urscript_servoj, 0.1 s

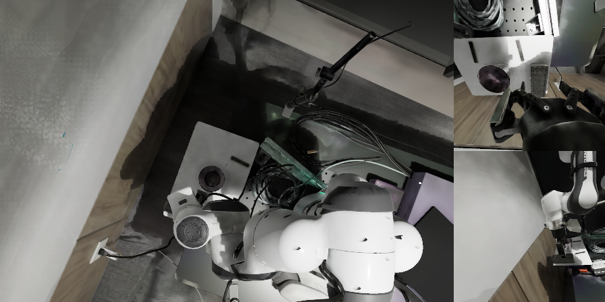R joints 16 -4 4 -165 -7 164 26, 346 129 115, 7 0 -100, -1 100 0, 88. Camera 305 -14 1545, 1 -4 -100, -93 -37 0
servoj([0.2770, -0.0689, 0.0679, -2.8799, -0.1223, 2.8592, 0.4528])
rq_move(0)

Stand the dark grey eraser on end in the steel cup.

servoj([0.2696, -0.0383, 0.0664, -2.8745, -0.1415, 2.8839, 0.4636])
rq_move(36)
